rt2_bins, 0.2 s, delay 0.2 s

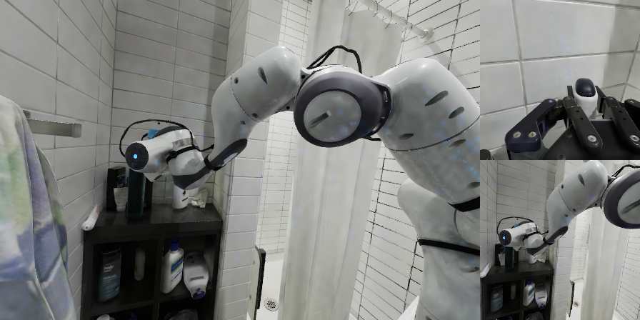R 763 305 499, 82 -57 -9, -57 -82 1, 33. Camera -23 520 583, 84 -54 -7, -53 -84 10

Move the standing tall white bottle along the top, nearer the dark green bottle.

0 128 128 128 128 128 128 254
